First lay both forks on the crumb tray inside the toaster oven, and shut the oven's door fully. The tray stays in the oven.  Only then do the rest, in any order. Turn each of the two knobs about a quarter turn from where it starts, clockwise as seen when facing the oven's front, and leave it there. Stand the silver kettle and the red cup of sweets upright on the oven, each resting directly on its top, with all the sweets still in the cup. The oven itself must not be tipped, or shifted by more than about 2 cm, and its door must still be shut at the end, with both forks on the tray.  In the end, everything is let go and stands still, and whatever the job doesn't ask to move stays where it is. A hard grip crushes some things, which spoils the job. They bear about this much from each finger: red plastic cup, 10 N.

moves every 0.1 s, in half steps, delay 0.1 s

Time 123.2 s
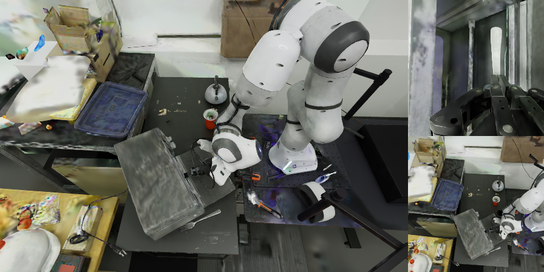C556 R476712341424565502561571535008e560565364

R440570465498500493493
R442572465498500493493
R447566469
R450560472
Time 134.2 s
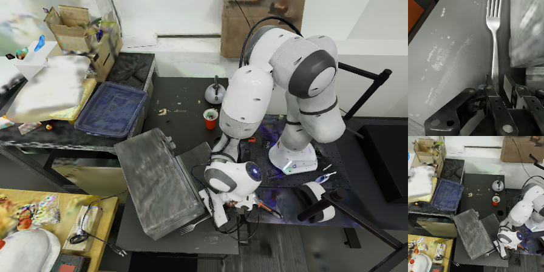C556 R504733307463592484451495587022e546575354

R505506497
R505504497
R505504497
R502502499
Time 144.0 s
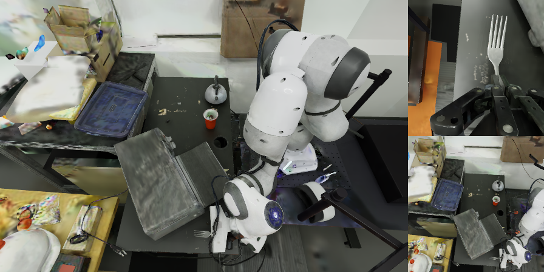C556 R512723287462592505506497600006e556571347

R539460529493584508494
R537460528493584508494
R537460528493584508494
R532460531493582510494
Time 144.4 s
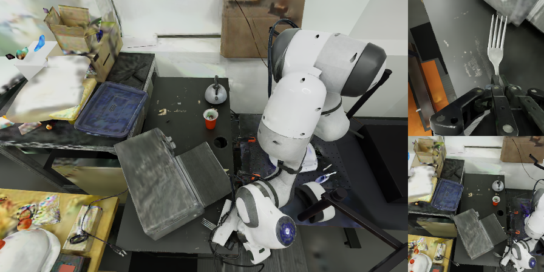C556 R518721289464592519548501588006e561569345

R528460532492582512494
R514460544489576515494
R504462554488568517494
R481462582487554523494
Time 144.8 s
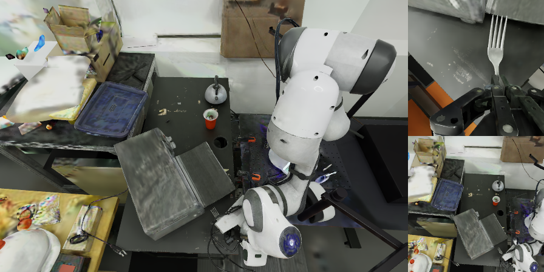C556 R521718292468591527578509562006e564567346

R464464610485542527494
R441466637486526531494
R431468650483514535494
R430470654481508534494
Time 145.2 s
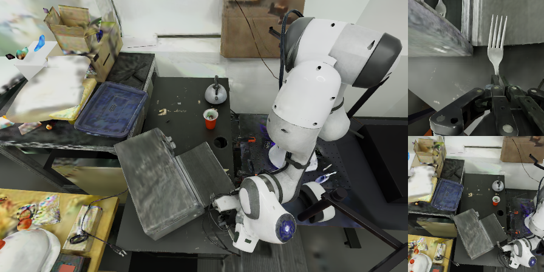C556 R511716307458586529584526547006e567565351

R434472653482504532494
R433472645479502533494
R429472635477500533494
R420478610471496533494
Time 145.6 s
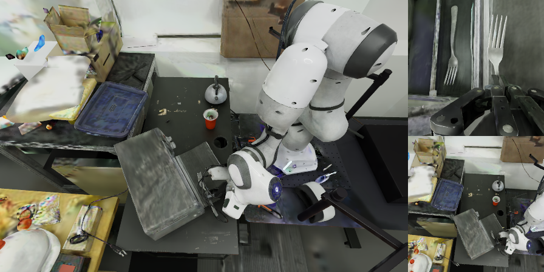C556 R497714329441577522577547544006e567563358

R412482588465492531494
R418488563465492527494
R423494546468492522494
R452500527478494510494
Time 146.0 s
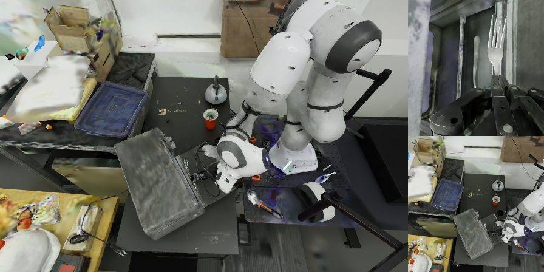C556 R482711340427568506564567538006e565563363

R476504516489498503494
R496504507
R503502505
R506498508
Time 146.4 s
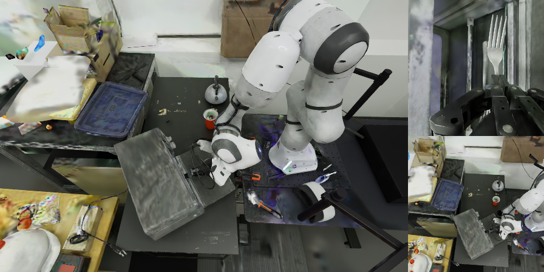C556 R478712341425566501563570535006e562564364

R506498508
R506498508
R506498508
R506498506
R507498504
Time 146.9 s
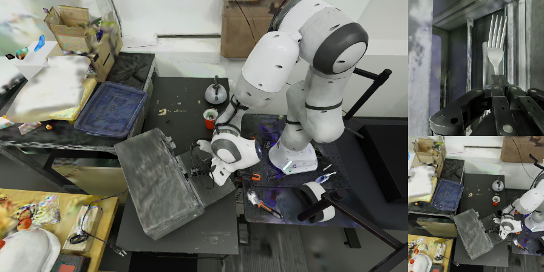C556 R478712342425566502563570535006e562564364

R508496502
R506496500
R504494499
R502494501
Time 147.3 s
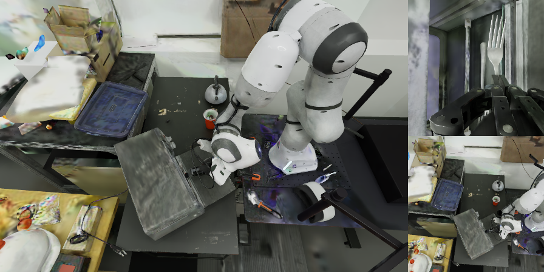C556 R479713342426567502563569535006e562564364

R502494501
R501494502
hold
hold
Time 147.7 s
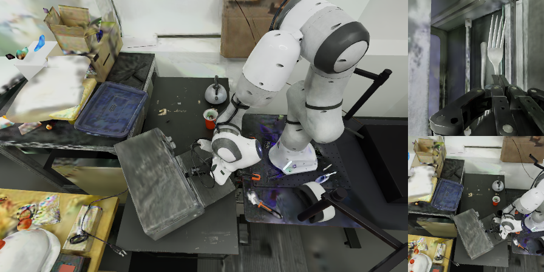C556 R479712342426567502563569535006e562564364

hold
hold
hold
hold
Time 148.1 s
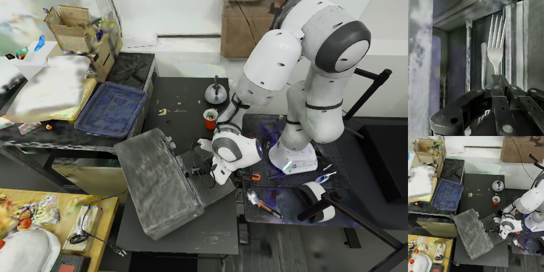C556 R479712342426567502563569535006e562564364

R486514491
R472526483
R457538476498500499494
R448550472
R449556474
R455556478
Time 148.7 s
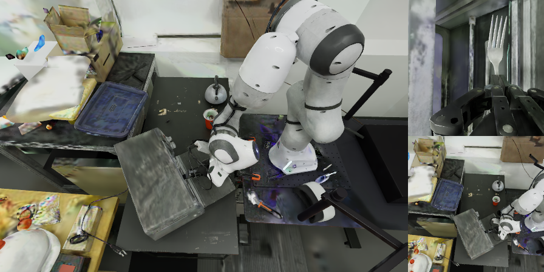C556 R475714340426567501563569535006e558566363

R460554481
R462550482
R469540486
R476532489
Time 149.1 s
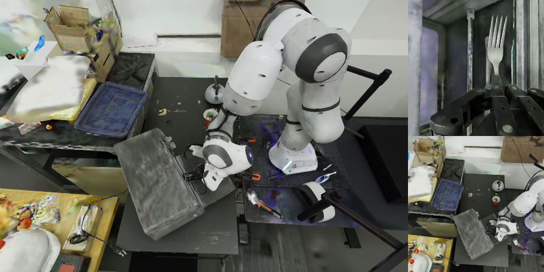C556 R472719338427568501564569535006e553569362

R481524492
R483518495
R485516495499502504514
R485516495499502504511
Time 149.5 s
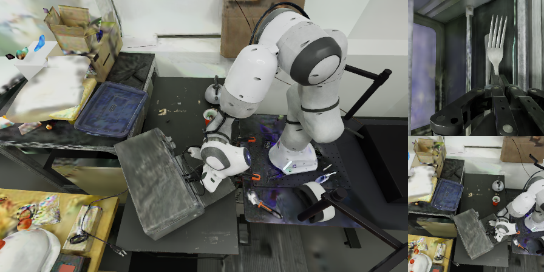C556 R471720337427568501564569535006e550571361

R489516496499502502511
R493514496
R497510497
hold
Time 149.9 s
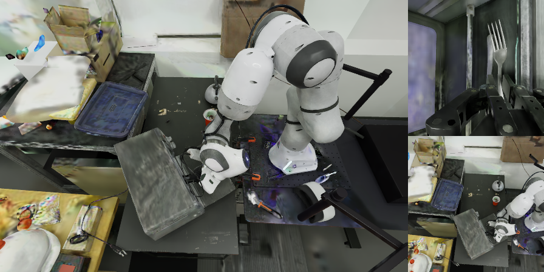C556 R469722337426567501563569535018e549572361

hold
R502496501
R502494501
R502494501
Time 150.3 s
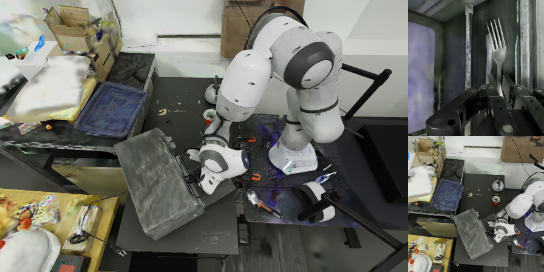C556 R469722337426567501564569535018e548572360

R502494501
R502494501
R502494501
R502494501
R502494501
R513480506
R526466512
R548452521
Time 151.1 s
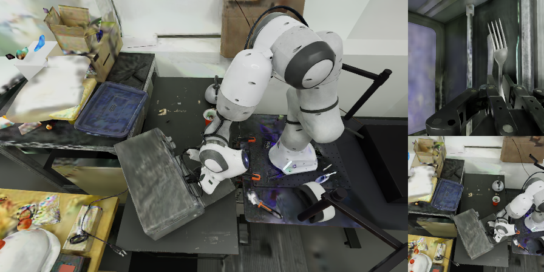C556 R469721337426567501563570534018e550571361

R567440527
R598444513514500490482
R622452498528500483482
R637470469547498475485
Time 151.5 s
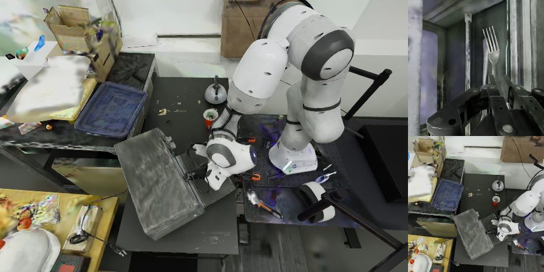C556 R479715340428569506566566536005e559566362

R644486446557494469495
R645498438566492464500
R642506439572492463500
R643512443575492460500
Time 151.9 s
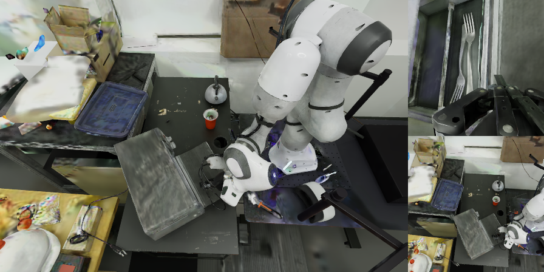C556 R499713330439575526575544550000e568563357

R645516442577494459500
R635538447572498463500
R620562451565502472500
R591596469553508483500
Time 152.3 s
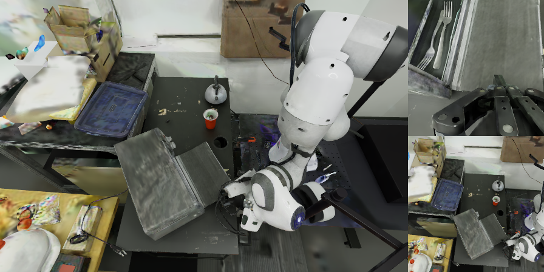C556 R521713322449570551579514560000e569566347

R574622483544514493500
R544618507534516498500
R522606525525516501500
R494576540516512501500
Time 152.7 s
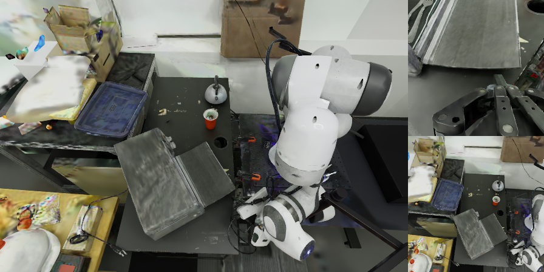C556 R531727322453561564582502557000e559577332

R475550547510506501500
R465524546506502502500
R463510545
R474490530502498501500
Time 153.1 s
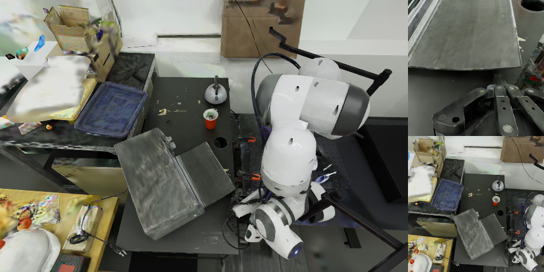C556 R527732329455557568584500555000e553583329

R485476516
R490452505501490498500
R487432500501484498500
R484414497501480498500
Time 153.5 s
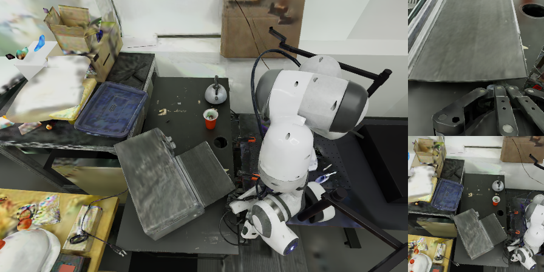C556 R525729330454557568583501556000e555580332

R478404497501476496500
R470400497501472496500
R463402497501466496500
R456408493501462496500
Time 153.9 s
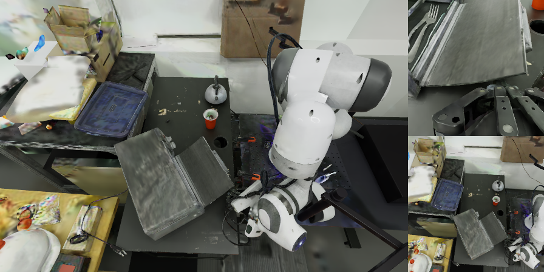C556 R521716328446556562576502565000e563571339

R450416491501460496500
R445424487502458494500
R440430484502456494500
R441440480502456494500
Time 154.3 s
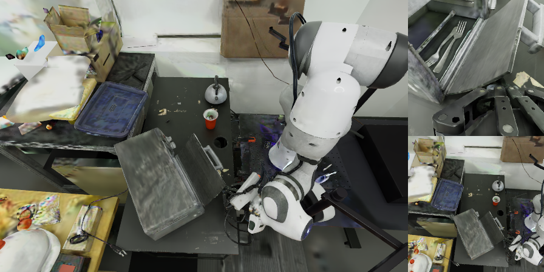C556 R513705326435556551563502578000e573564348

R441448480502458494500
R460466488502470492500
R478482495502480492500
R494496498502488492500
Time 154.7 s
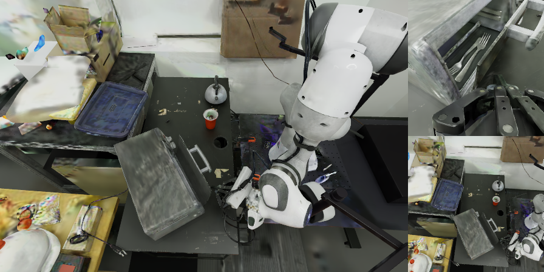C556 R505698323428555541550502586000e578561354

R501502498502492492500
R501506498502494492500
R499506498502494494500
R498504499501496496500
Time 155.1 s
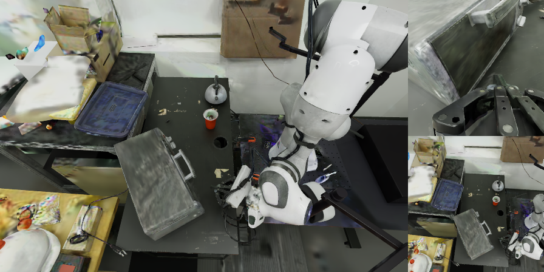C556 R506698323427556540548501588000e580560355

hold
hold
hold
hold
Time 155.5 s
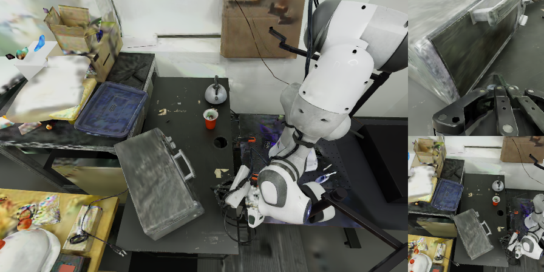C556 R505698323428557539547500588000e579560355

hold
hold
R515504526502510501540
R530508553503522503540
R551512587505536506540
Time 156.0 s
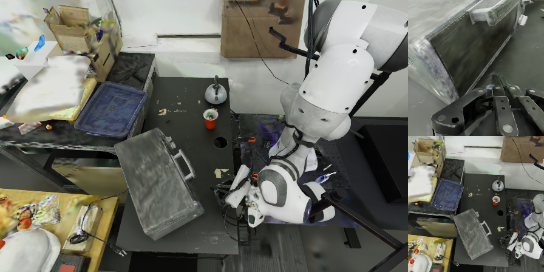C556 R507699325429557541549499587012e580560355

R563512609507546511540
R571510618509552513540
R576510620509554513540
R573514623510554516540
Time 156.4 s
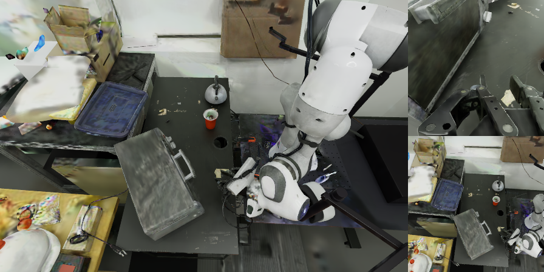C556 R516702342440555558568497573047e579560355

R570518628512554516540
R558526637512552514533
R546534644515552513524
R525540650515548511515
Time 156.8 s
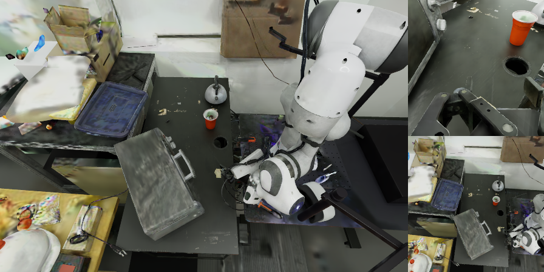C556 R524705361453550573583499555082e575561354

R511546650515544511507
R487550646515536511500
R473554644516530509500
R458558638516524509500
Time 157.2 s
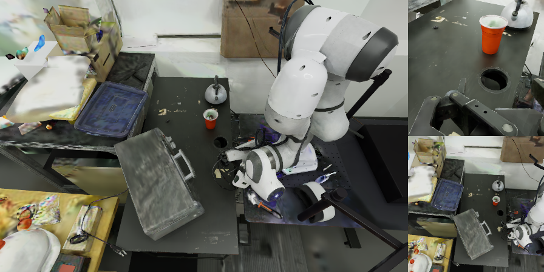C556 R524711384466545582592498539089e563565355

R447562632516520509500
R440564628518518510500
R438566627518518510500
R443560610516514509500
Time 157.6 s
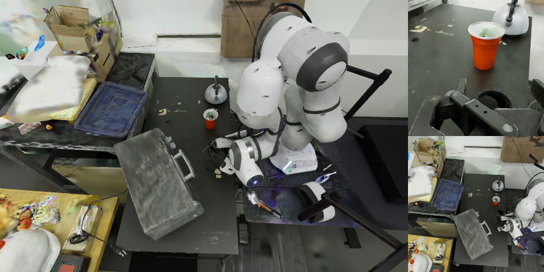C556 R517718403473541587595498530089e549573358

R450554596516512509500
R465538558512508508500
R476526530510504507500
R484514510508500507500
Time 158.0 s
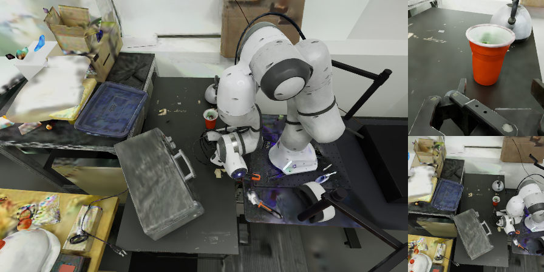C556 R513724415478538590597497524089e539580360

R489506503508498509500
R491502503508498509500
R491502501508498509500
R492502500506498506500
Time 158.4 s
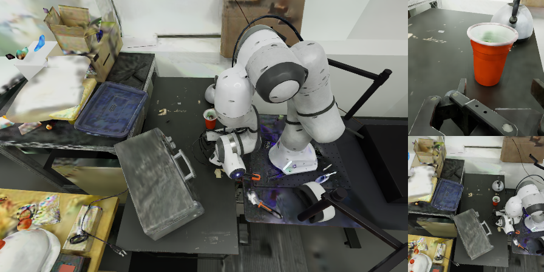C556 R512724416478536591597499524089e537582360

R494504498
R497504497
hold
hold
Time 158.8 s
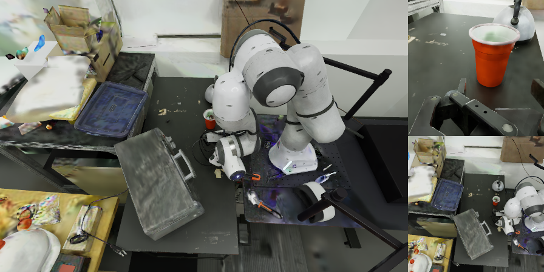C556 R511725415476534591597500525089e535583359

hold
hold
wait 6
R495500522
R490502541
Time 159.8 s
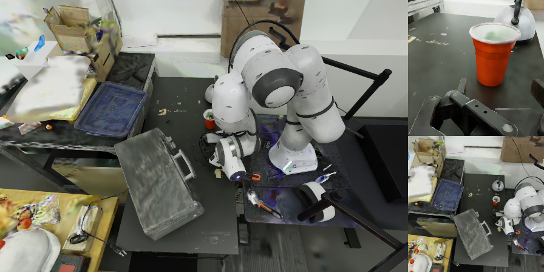C556 R511725415476534591597500526089e535584359

R488506561
R488510574
R487516578
R485522575496504499500
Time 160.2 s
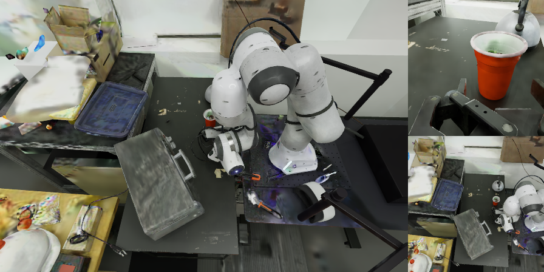C556 R508724425474532591596500527089e534584363

R487528569494504498500
R488532565494504498500
R493532544494504498500
R498530527494504498500
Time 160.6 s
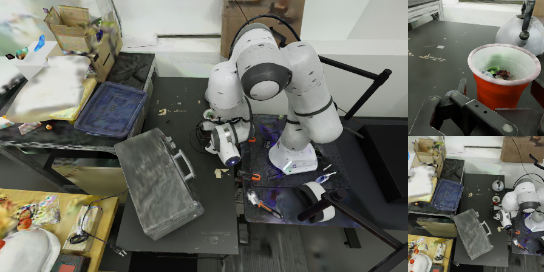C556 R506724434475531592597500526089e533585367

R501528511494502498500
R501526502494502498500
R503524503494502498500
R503522503494502498500
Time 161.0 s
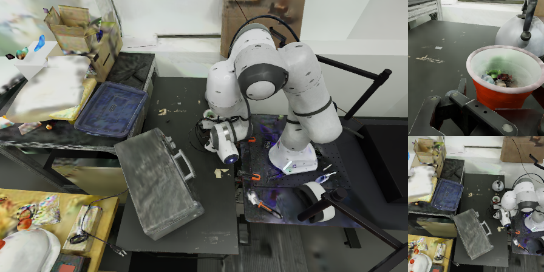C556 R506725435476532592597500526089e532586368

R503518503
R501512504
R499506502
hold
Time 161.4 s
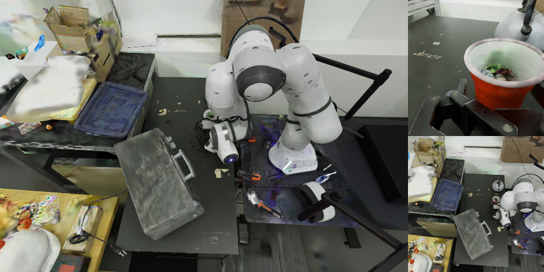C556 R506728436477534591597500525089e531587368

hold
hold
hold
R501498498500500500478
R501498498500500500478
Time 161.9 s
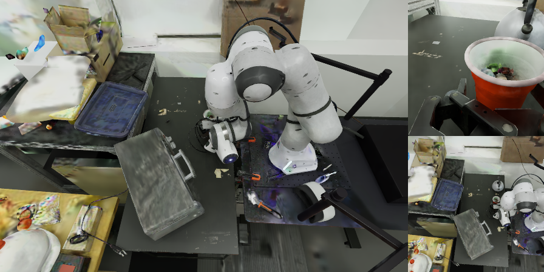C556 R506728436477534591597500525086e531587368

R501498498500500500480
R501498498500500500490
hold
hold
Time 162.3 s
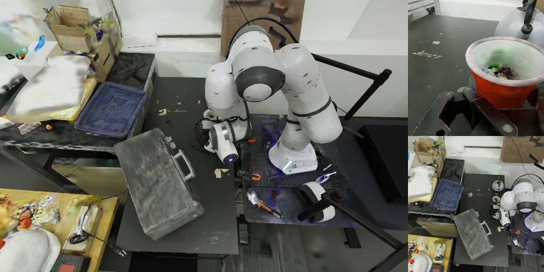C556 R506728436477534591597500525066e531587368

R501488498
R501478498
R501466498
R502456499
R504436499514500502500
R506420500528500504500
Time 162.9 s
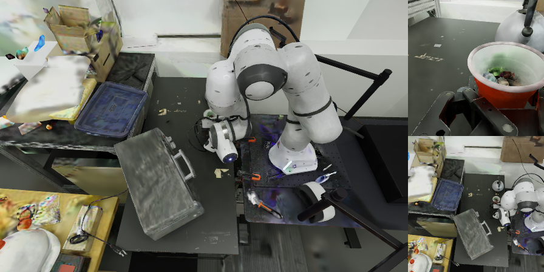C556 R505725436476533591597502525066e532585367

R506406500540500506500
R507402496546500506500
R508404494548500506500
R507408496548500506500
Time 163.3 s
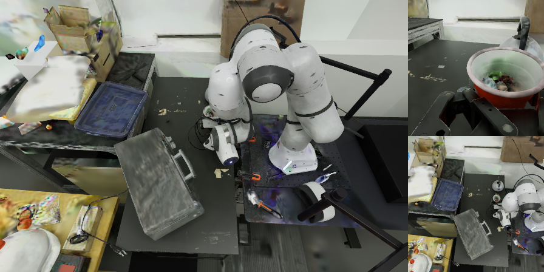C556 R505713436475515596597502525066e534584363

R509434497536502505500
R509460499523502501500
R509476499515502500500
R508482500510502501500
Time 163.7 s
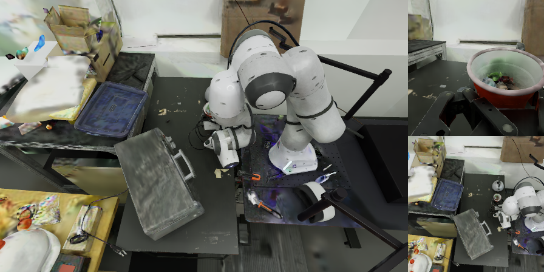C556 R505707436474504596597501526066e533585360

R508482500510502501500
R508484500510502501500
R506488500508502500500
R504494499
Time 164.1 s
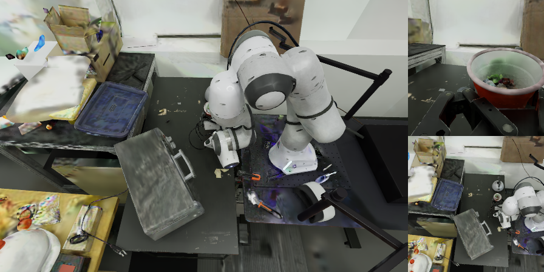C556 R506705436475501597597500525066e533586359

hold
hold
hold
hold
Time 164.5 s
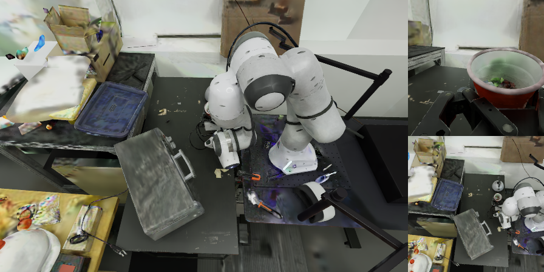C556 R506705436475500597597500525066e533586359

hold
hold
hold
hold
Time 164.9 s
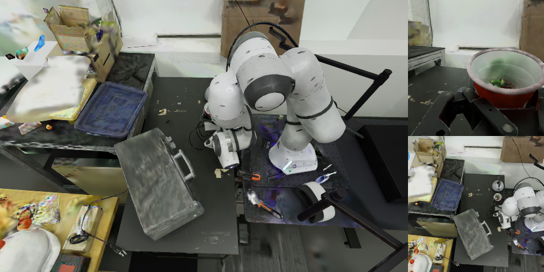C556 R506705436475499597597500525066e533586359

hold
R501472490
R501440477
R502398461
R504360447
R507336437
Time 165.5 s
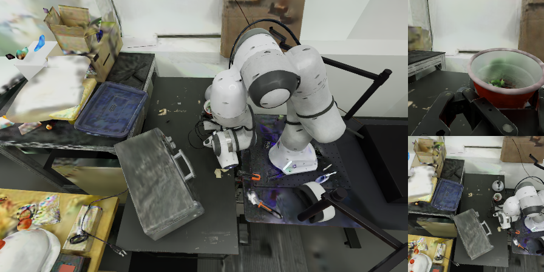C556 R505697433476497597597501524066e540580360

R512326435495498496500
R513328431493498496500
R512334426493496496500
R502350413494492494500
